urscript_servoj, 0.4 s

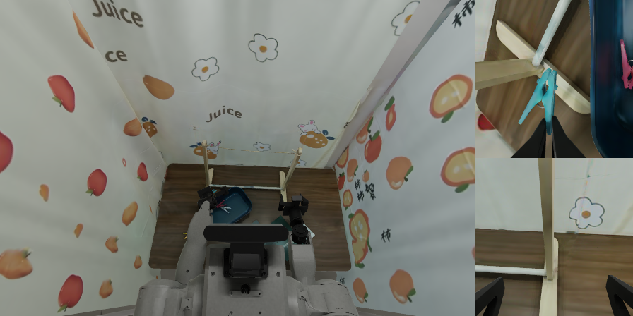R joints 31 -4 -2 126 -3 -26 1, 450 -234 159, 94 2 -34, 3 -100 1, 89. L joints -10 8 -12 -119 -91 39 76, 471 185 110, 51 12 -85, -76 -41 -51, 5. Camera 45 13 1304, 47 2 -88, 2 -100 -1
servoj([0.5331, -0.0640, -0.0305, 2.1965, -0.0565, -0.4453, 0.0111]) # right
rq_move(3) # right
servoj([-0.1801, 0.1328, -0.2098, -2.0835, -1.5890, 0.6781, 1.3347]) # left
rq_move(240) # left

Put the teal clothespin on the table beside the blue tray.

rq_move(4) # right
servoj([-0.3061, 0.0477, 0.0307, -2.0601, -1.4912, 0.6489, 1.2877]) # left
rq_move(255) # left
